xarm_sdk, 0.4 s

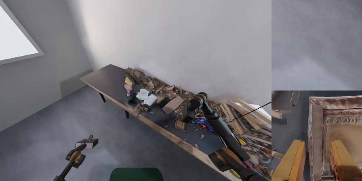R 531 -391 24, 0 1 -100, -88 48 0, 16. L 444 419 -226, 53 1 -85, 2 -100 0, 72. Base. Camera 228 0 640, 73 0 -69, 0 -100 0
right.set_servo_cartesian([531.4, -391.0, 24.4, 179.8, 0.3, -118.8])
right.set_gripper_position(189)
left.set_servo_cartesian([443.7, 419.3, -225.8, 179.7, -31.8, 1.1])
left.set_gripper_position(850)
base.move(0.0, 0.0, 0.0)

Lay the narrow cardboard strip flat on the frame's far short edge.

right.set_servo_cartesian([530.7, -392.2, 30.7, 179.7, 0.1, -118.9])
right.set_gripper_position(213)
left.set_servo_cartesian([443.8, 419.2, -225.8, 179.7, -31.8, 1.1])
